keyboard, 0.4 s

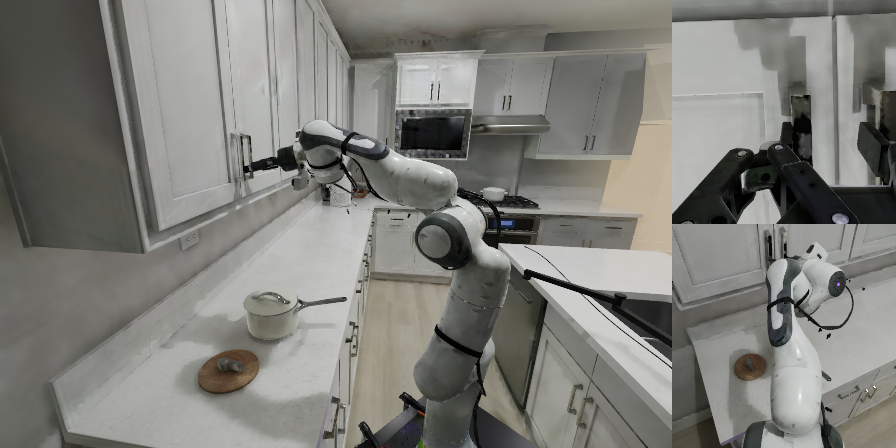R -281 102 1008, -96 26 14, -16 -4 -99, 50. Camera 723, 0 27 96, 100 0 0

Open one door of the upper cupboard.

-
